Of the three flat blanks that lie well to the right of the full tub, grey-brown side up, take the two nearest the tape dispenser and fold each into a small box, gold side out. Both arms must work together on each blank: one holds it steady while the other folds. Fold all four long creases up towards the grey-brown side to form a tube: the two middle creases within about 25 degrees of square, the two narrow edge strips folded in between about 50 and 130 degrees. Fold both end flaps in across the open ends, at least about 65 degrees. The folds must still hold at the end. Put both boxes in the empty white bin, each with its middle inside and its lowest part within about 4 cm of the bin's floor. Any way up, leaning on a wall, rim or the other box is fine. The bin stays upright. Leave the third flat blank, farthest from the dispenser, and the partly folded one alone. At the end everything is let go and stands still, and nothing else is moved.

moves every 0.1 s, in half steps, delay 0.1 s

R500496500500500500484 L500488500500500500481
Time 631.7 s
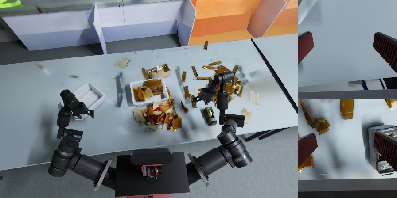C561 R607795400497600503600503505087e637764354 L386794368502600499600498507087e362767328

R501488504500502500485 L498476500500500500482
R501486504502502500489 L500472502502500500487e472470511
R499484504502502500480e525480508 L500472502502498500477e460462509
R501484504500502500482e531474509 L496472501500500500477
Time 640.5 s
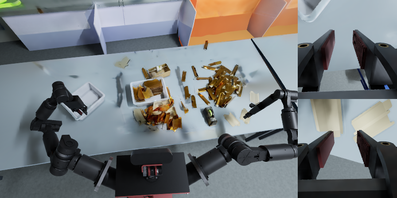C561 R699803375503600502586496550039e695714294 L386773368502600500600498507029e338735331

R477596504495496507500e480604519
R466584508497494508500e478590523
R466564510497496506500e480566521
R476538508e487538516
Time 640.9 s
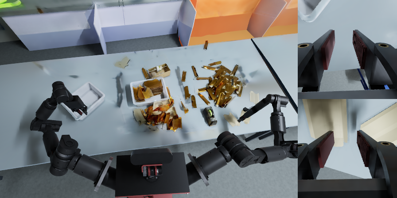C561 R694820376499600499585502553039e692732297 L386773368502600500600498507029e338735331

R489514504e495516507
hold
hold
hold
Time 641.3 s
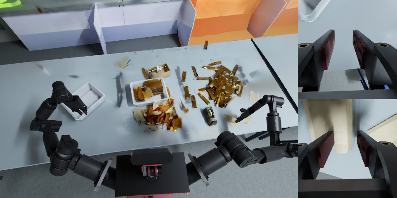C561 R693822376499600498585502553039e690735298 L386773368502600500600498507029e338735331

hold
R500502500
R500504500500498500500
R498504500
R498506500
R500506500
R500504498
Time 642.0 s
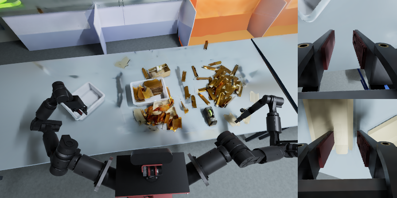C561 R693823376498600498584502554039e690736298 L386773368502600500600498507029e338735331

R498504498
R498506500
R500504500
R500504500
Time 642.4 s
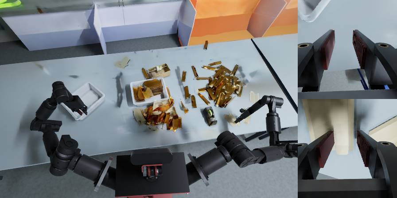C561 R693824376498600498584502554039e690736298 L386773368502600500600498507029e338735331

R500506500
R500506500
R500506500
R500506500
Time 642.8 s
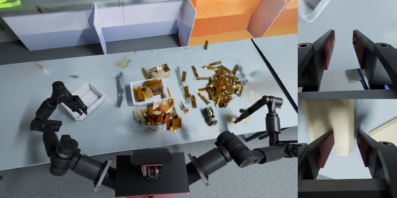C561 R693825376498600498584502554039e690737298 L386773368502600500600498507029e338735331

R500504498
R500504498
R500506500
R500504500
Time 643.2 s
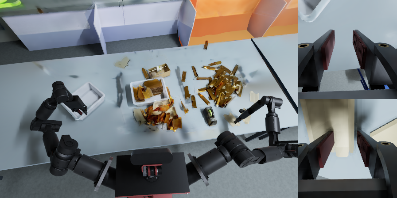C561 R693825376498600498584502554039e690737298 L386773368502600500600498507029e338735331

R500504500
R500506500
R500506500
R500500500
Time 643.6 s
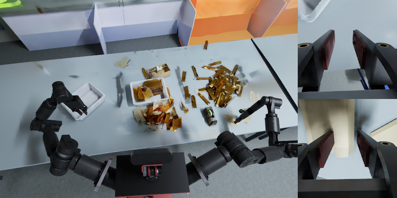C561 R693826376498600498584502554039e690737298 L386773368502600500600498507029e338735331

hold
hold
R500498498
R500496498
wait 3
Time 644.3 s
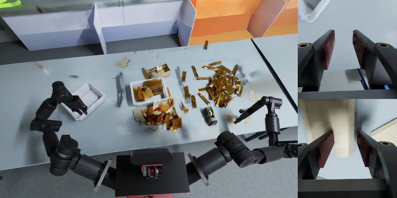C561 R693826376498600498584502554039e690737298 L386773368502600500600498507029e338735331

hold
R500500500500500498493
R500498500500500498493
R500500500500500500488
R500500500500500500494
hold
